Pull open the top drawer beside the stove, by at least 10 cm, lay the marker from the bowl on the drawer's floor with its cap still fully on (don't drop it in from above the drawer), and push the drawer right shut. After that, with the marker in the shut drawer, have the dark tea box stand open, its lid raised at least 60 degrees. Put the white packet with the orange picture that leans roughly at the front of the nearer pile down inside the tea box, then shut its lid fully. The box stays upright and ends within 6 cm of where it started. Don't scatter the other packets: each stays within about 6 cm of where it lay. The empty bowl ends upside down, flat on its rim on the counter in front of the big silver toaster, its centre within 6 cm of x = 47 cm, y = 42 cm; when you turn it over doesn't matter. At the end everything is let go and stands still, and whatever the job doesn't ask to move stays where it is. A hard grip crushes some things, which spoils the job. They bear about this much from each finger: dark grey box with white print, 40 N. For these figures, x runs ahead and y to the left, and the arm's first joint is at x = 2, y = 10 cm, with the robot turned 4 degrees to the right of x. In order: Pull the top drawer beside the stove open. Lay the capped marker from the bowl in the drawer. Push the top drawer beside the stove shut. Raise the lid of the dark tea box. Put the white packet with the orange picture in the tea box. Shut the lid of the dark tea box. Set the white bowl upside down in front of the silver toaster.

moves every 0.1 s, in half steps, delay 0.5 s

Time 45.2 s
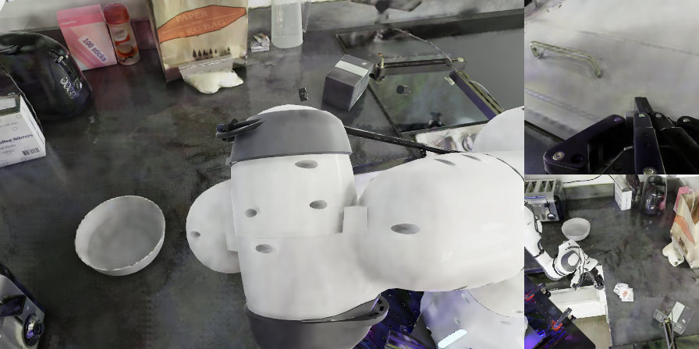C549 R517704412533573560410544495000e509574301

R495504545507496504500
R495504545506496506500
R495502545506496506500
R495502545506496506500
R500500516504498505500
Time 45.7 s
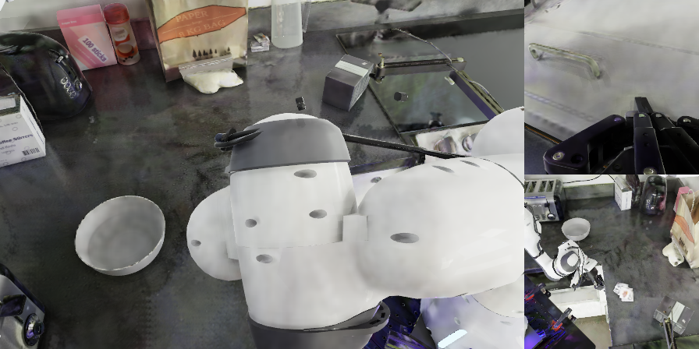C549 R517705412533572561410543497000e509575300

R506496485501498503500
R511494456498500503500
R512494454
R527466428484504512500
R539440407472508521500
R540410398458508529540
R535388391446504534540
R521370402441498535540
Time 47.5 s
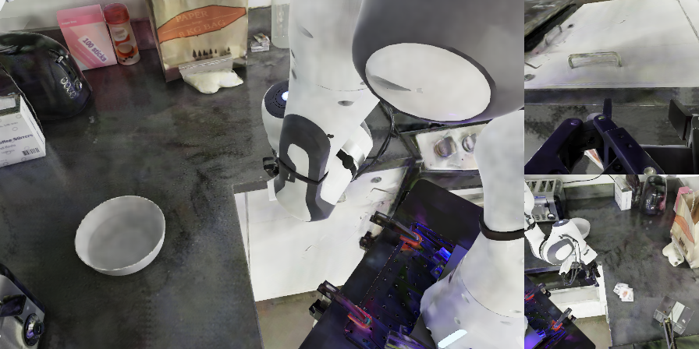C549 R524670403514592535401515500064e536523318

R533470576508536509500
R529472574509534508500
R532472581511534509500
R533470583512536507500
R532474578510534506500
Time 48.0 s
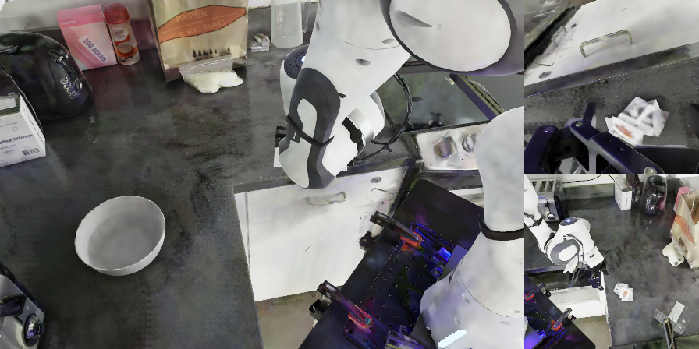C549 R531664412514593534402508518088e541518322

R532472581510536506500
R533470583512536507500
R532474578512534507500
R534472582512534507500
R535472584512536507500
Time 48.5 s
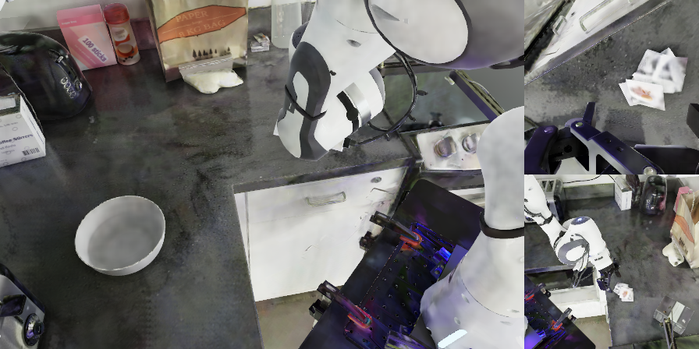C549 R537658425518591537408502540088e540519325

R533474579510534506500
R534474582510534506500
R535472584512536507500
R533476579510534506500
R533474583512534507500
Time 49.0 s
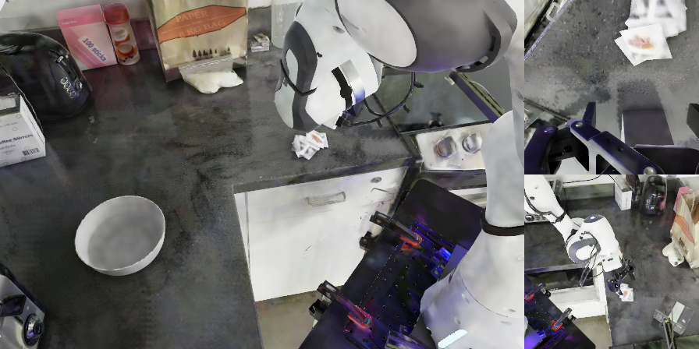C549 R543652439522590539419495559088e537522328

R532476581510534506500
R532478578510532506500
R522486559507524504500
R518490549507520504500
R515492543507518504500
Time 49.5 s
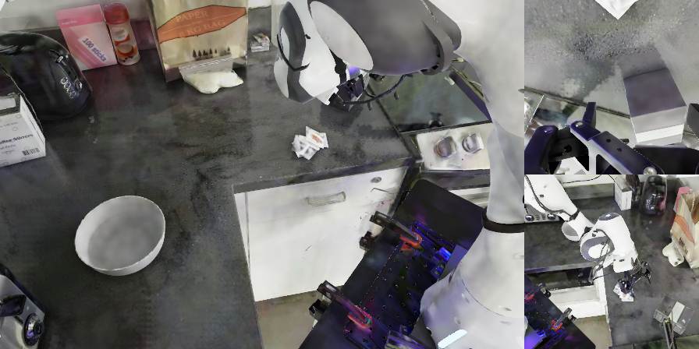C549 R549647451527588539433488573088e534526333

R514494540507516504500
R516494537505514503500
R513496533502512504500
R511498529502510504500
R510498527502510504500
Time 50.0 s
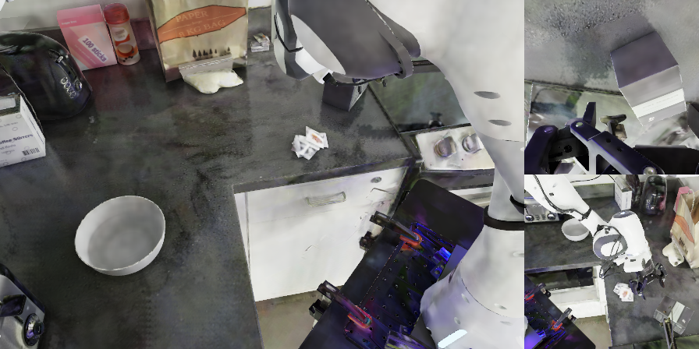C549 R554643463531587539447482583088e531530338

R508500526502510504500
R509500524502510504500
R509502521502508504500
R507504516
R505506512
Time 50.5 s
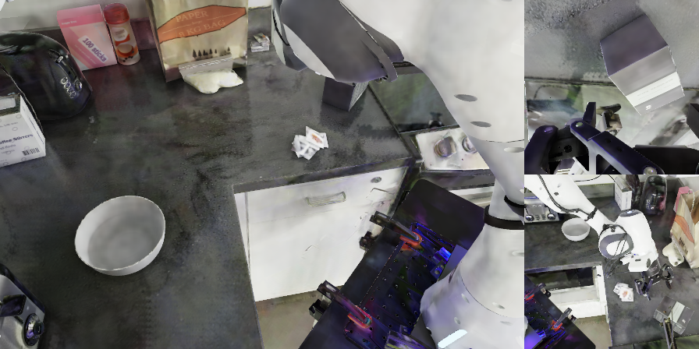C549 R556640469534586539455479587088e529533340

R502506508
R501506507
R501506505
R500506504
R499506502
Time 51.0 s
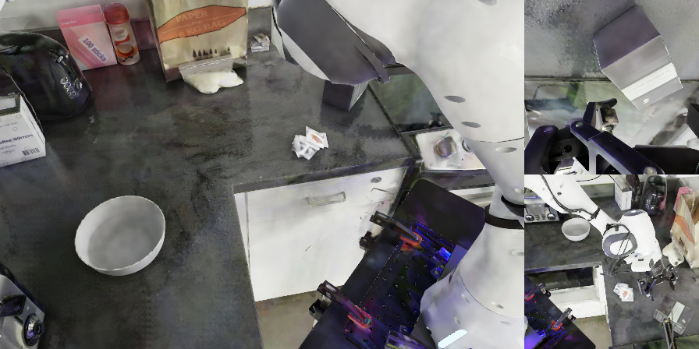C549 R557639471535585539459477588088e528534342

R497506501
R497504501
hold
hold
hold
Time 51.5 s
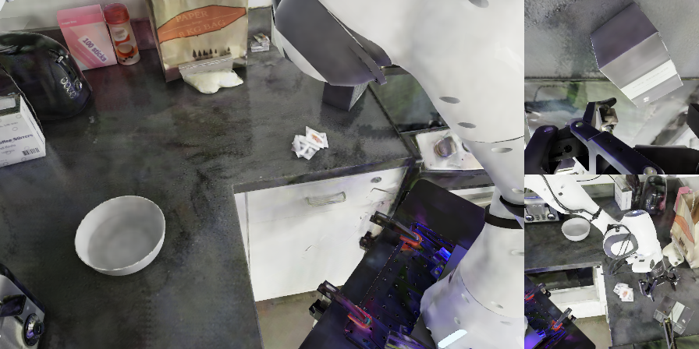C549 R558640472535585539461476589088e528535342

hold
R511524509501502498500
R523550520502506497500
R529554526503508495500
R538564535507510492500
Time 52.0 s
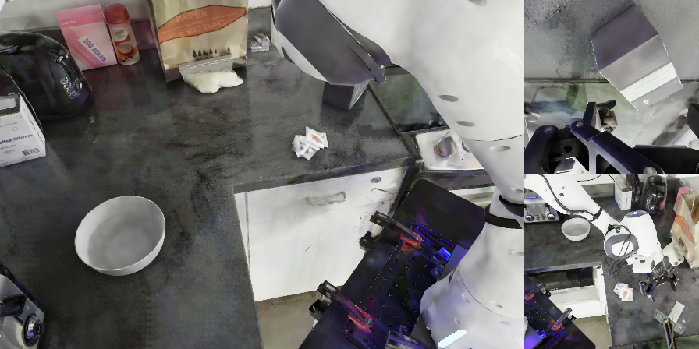C549 R558640472535586538460477589088e528535343

R536564541508510491500
R531558538509508492500
R524552539510506494500
R519544536510506494500
R513532530509504496500
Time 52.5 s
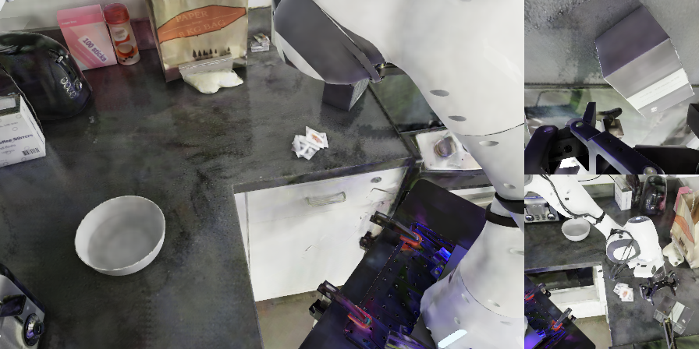C549 R559645473535586536462478590088e528538346

R508526526508504498500
R506522522509502500500
R505520519509502500500
R505514515507502499500
R504514514507502499500
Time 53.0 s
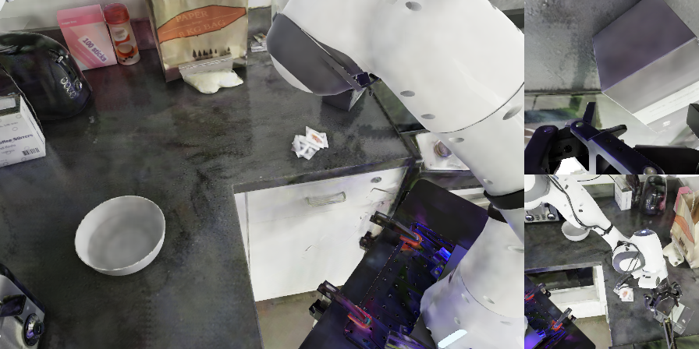C549 R565657478540585535464480591088e526547355

R503516511507502499500
R504522509507502499500
R505526507505502499500
R504526505505502499500
R503526502
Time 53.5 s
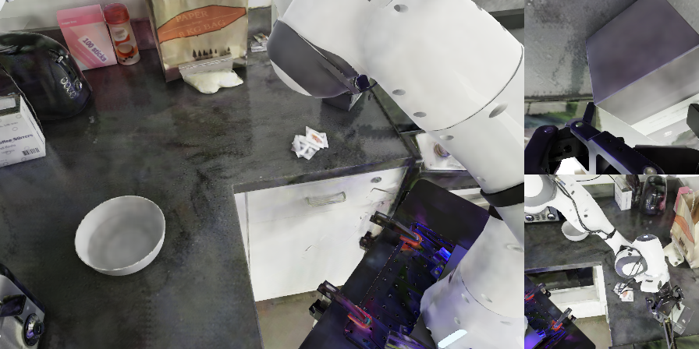C549 R566661480540585535464479591088e526550358

R504526500
R504526498
R504526498
R504526498
R504526498
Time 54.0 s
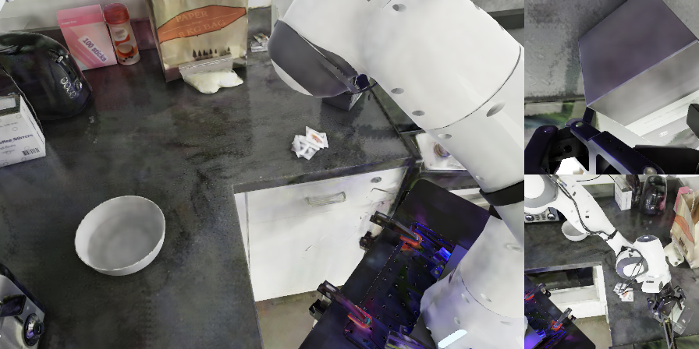C549 R566661482540584536464478591088e526551359

R504526498
R492526493502514501500
R482526492501526503500
R470526488500536504500
R465526485497540505500
R463526481497542505500
R464526479498544503500
R467526477500544504500
R469526478500544504500
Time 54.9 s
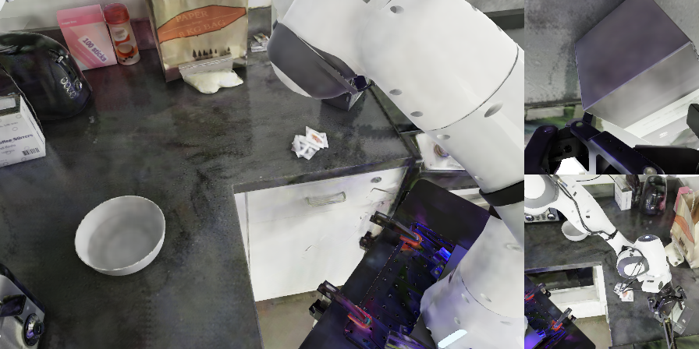C549 R565661483540585535470476592088e525552359

R472526477500544504500
R474526476500546504500
R476526477500546504500
R477526480500546504500
R480526482501546505500
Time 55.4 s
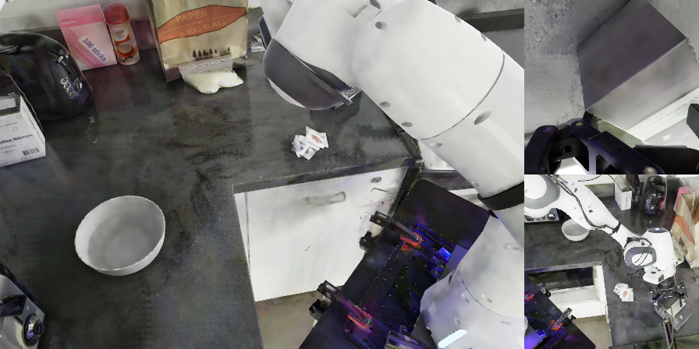C549 R559662482541588526492475597088e524555359

R484526484501546505500
R486528485502546504500
R487526486502548504500
R490528485502548504500
R490528485502548504500
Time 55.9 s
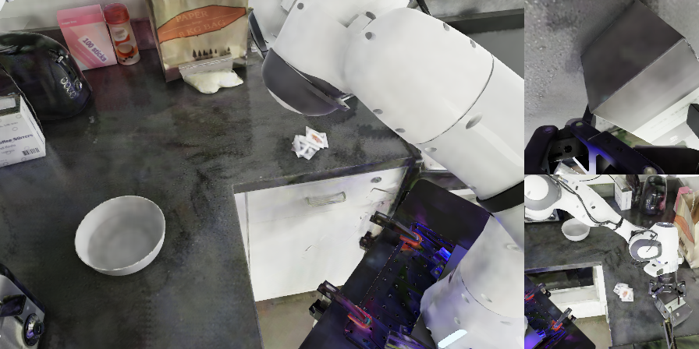C549 R553662480541590515519475595088e523558360

R493528484502548504500
R493528484502548504500
R496528484503548502500
R497528485505548503500
R500528484505548503500
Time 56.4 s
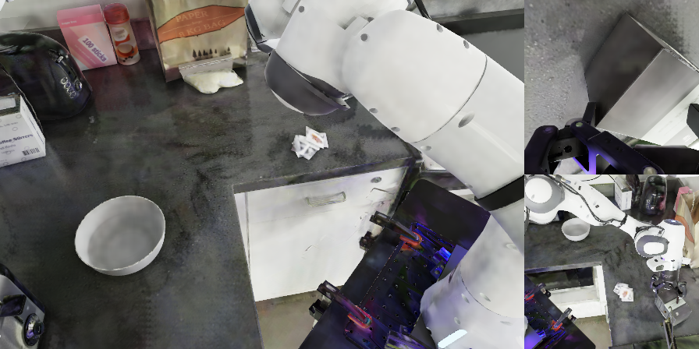C549 R549662480538592507544475586088e524560363

R502528485504548500500
R504528484504548500500
R506528485504550500500
R508530486504550500500
R510530487505550499500
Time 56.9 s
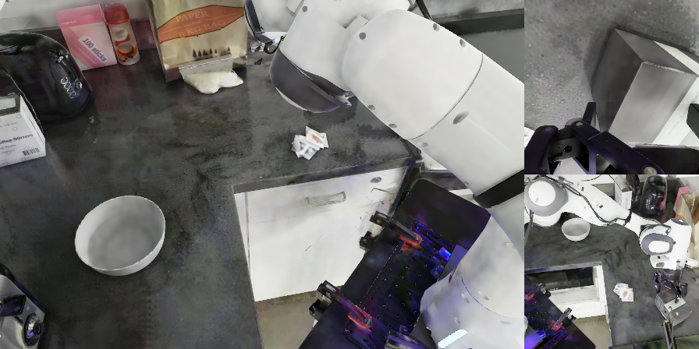C549 R547662480534594502565475572088e526561366

R513530485504538498500
R514530483500526496500e490532501
R515530481499518495500e489530499
R515530481497514494500
R514508476498512492500
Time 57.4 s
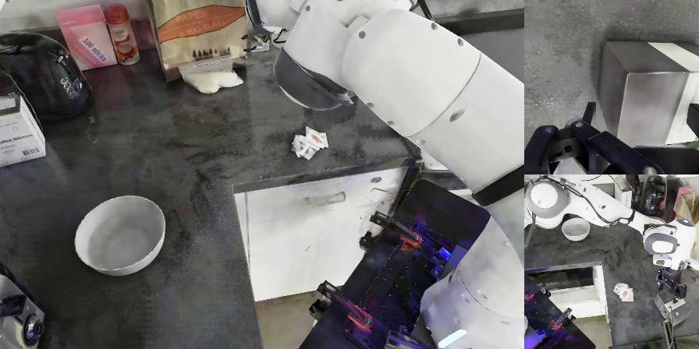C549 R545662481530595499580476555088e527562368

R512486470499510490500
R512480467504498484500
R511478472511484476500
R514480476515470469500e441512418
R520486481520462465500e438518412
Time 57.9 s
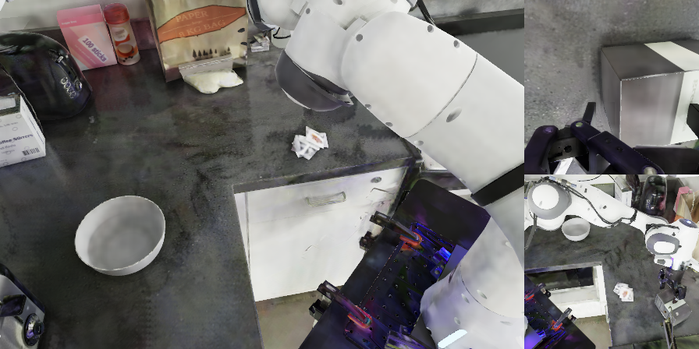C549 R544662481527596497586477545088e527563368

R528488488521458464500
R533488491524456463500
R535484495524456463500
R535478495523456464500
R532474493523456464500
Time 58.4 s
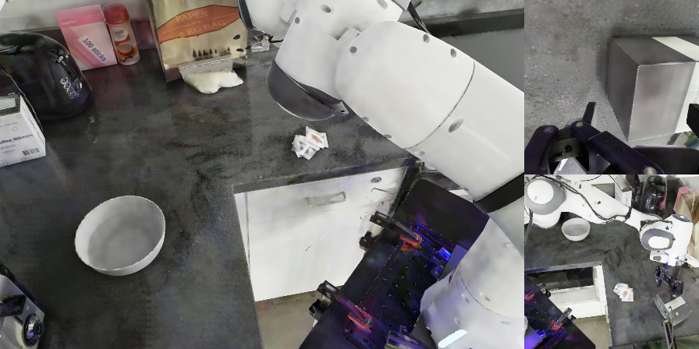C549 R542660478533595501580472552088e523563363

R529472494524456465500
R526470494524454465500
R526470494524454465500
R525470493523454467500
R520472493523454467500
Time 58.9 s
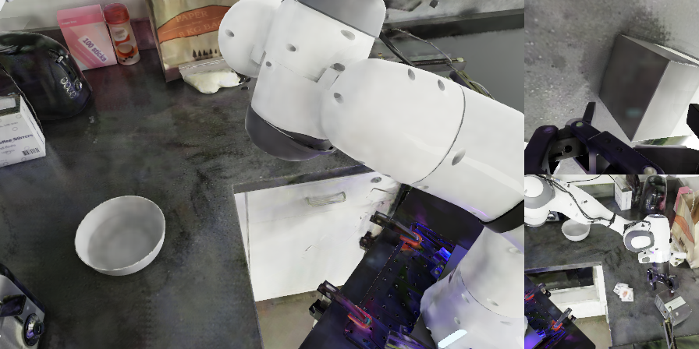C549 R542662477544588519559456567088e515567351

R517476494517466475500
R516476493512480484500
R511476497508490491500
R507474499507494495500
R506474501506494497500
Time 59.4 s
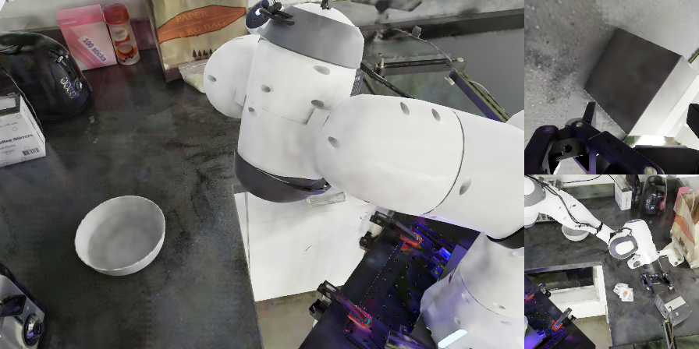C549 R544661476549575544527439574088e510571339

R506474501506496497500
R506478497506498497500
R503484495
R499490495
R498494496
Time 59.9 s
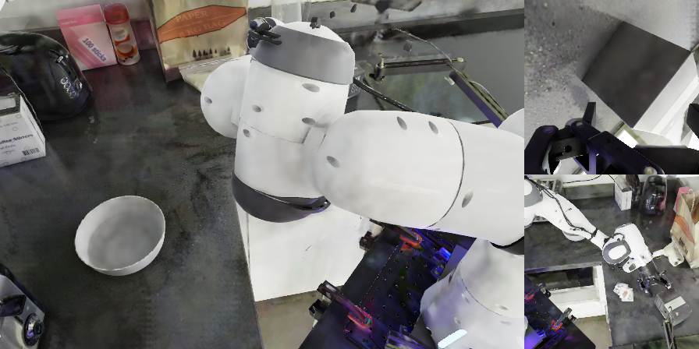C549 R545661475549570552515435574088e508574334

hold
hold
hold
hold
hold
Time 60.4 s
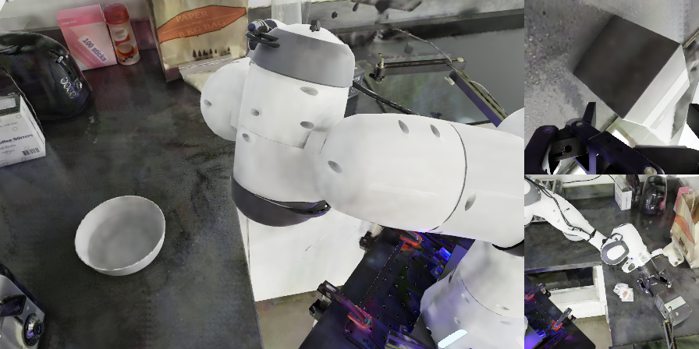C549 R546658475550567555511432573088e508574333

hold
R506502501496484500500
R512500500494468499500
R518502497489456499500
R521506491487452499500
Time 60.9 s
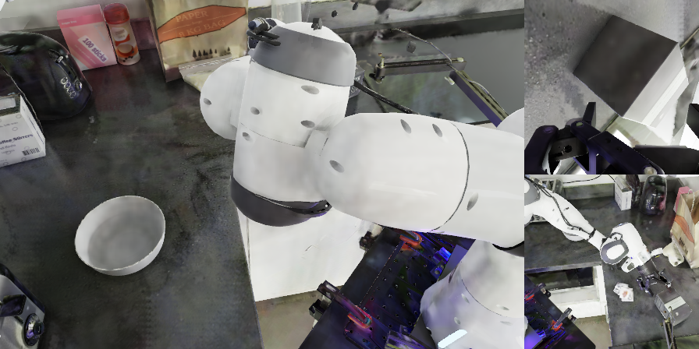C549 R546657475550567555513432572088e508572333

R517504491486448501500
R511502493485448503500
R507500495485446503500
R505496499485446503500
R506494501486446501500
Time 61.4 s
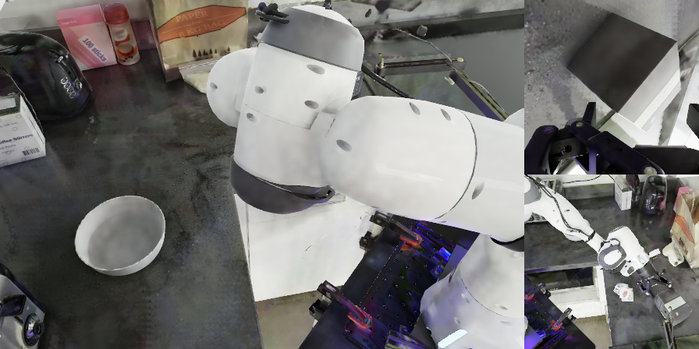C549 R548657476543566562501431573088e511567336

R509494505487446499500
R510498503488448498500
R512504502489452496500
R514510496490464494500
R515518495490464494500
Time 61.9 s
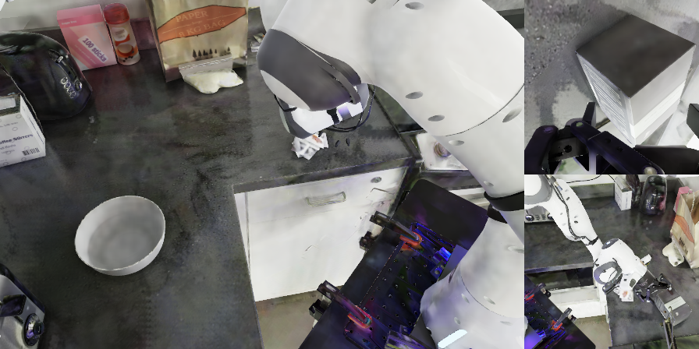C549 R550659477523569569476436573088e525548354

R510526494489462491500
R514530492489468491500
R520528493491480492500
R517528494493490492500
R508530493495494493500
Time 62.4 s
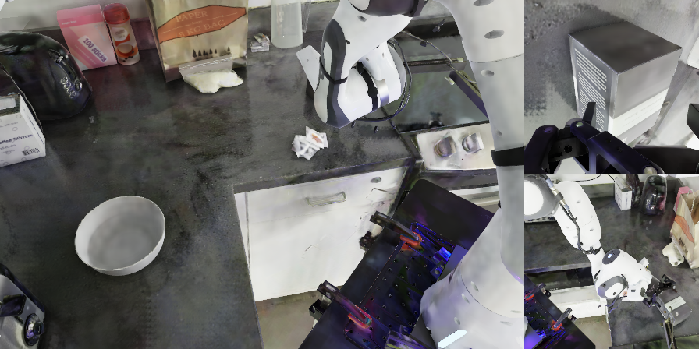C549 R551656481501572569456438565088e548535369

R507536492495496493500
R509538492494498494500
R516536493494500494500
R518530497496502495500
R514520499
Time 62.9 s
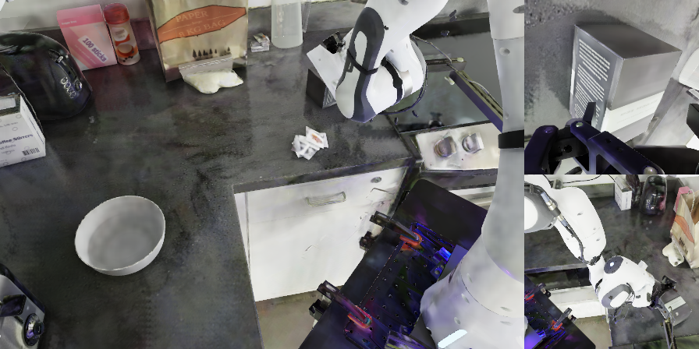C549 R552655481491574567446440559088e559532373

R505510503
R501500505
R499496506
R499496506
hold
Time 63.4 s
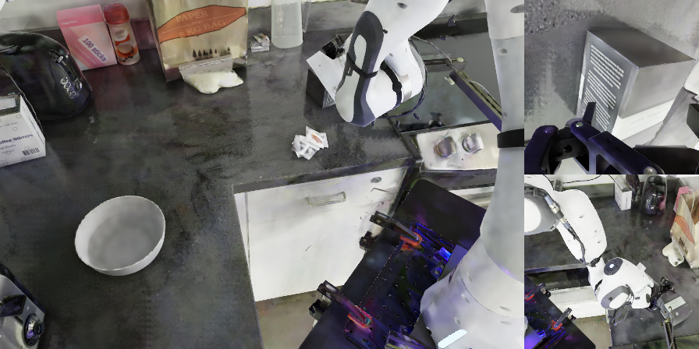C549 R552658480491575565444442559088e559533374

hold
hold
hold
hold
hold
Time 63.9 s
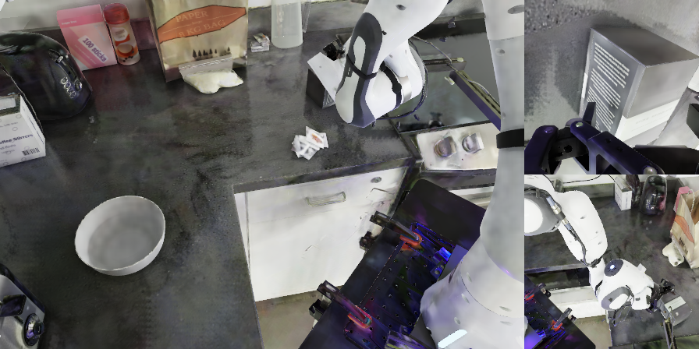C549 R553659480492575566444442559088e558534375

hold
hold
hold
R492498514
R484498528
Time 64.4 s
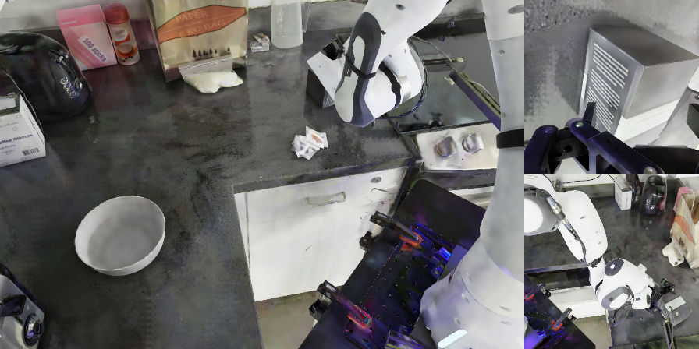C549 R553659480492575565444443560088e558534375

R475498539
R470500545503500502500
R478502534
R486506520
R493494512
R495480509
R495466509
R493456508
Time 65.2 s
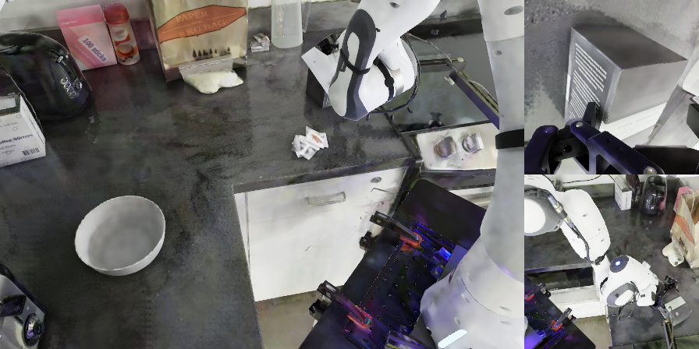C549 R550658485492575565443443559088e558535375

R492446509501502498500
R490440510502502497500
R488438514503502490500
R486440517504502489500
R482446527501504482500
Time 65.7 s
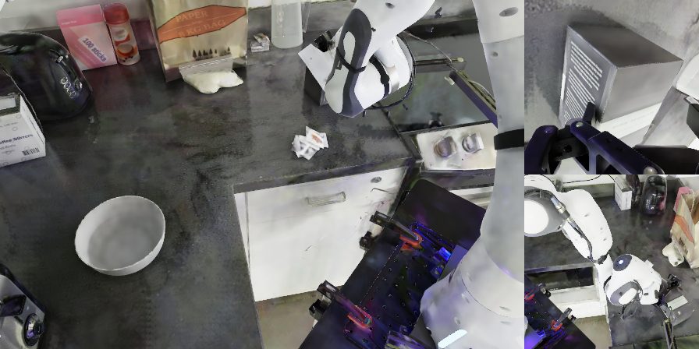C549 R548657488492574567443442558088e557536376

R480450535498506478500
R480462544494508478500
R479474548491508479500
R486486549490508481500
R495494550491508483500
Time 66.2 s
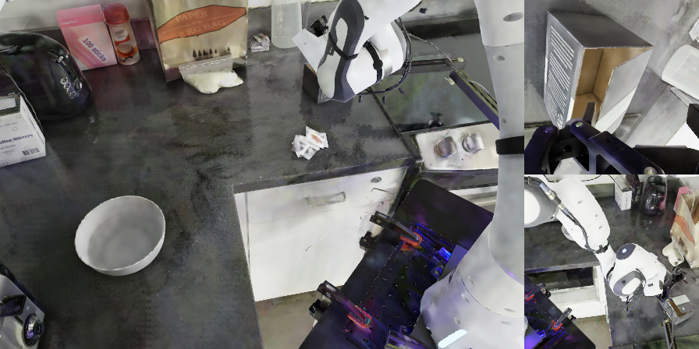C549 R546649492495573568442443558088e554533371

R499498546494508487500
R502500540494508490500e475532511
R504502534495508493500
R501502531495506493500
R501500531496504491500
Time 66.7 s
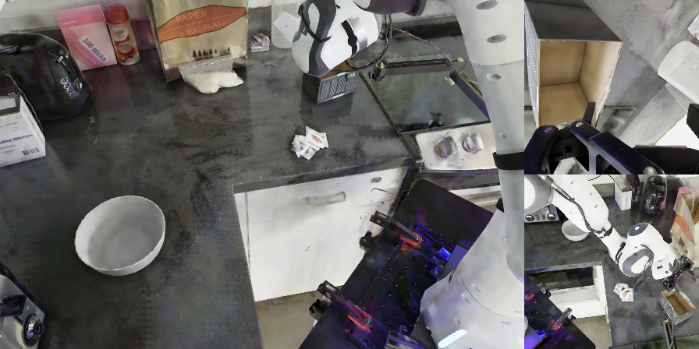C549 R540642497508577563438455564088e546534366

R501498531496504491500
R506496526497504494500
R507496520
R512498516
R514498512
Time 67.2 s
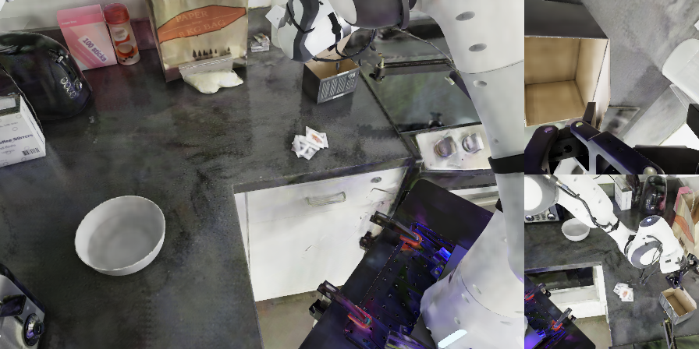C549 R538642502513580558439460568088e543537367

R516498512
R515498511
R513498510
R508498507
R502500504
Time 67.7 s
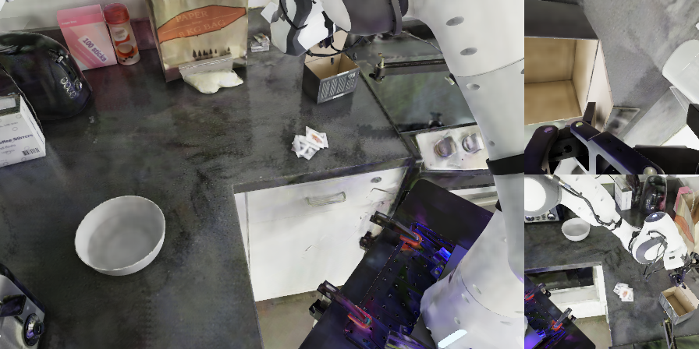C549 R536642504516581556439464570088e541540368

hold
hold
hold
hold
R483494474
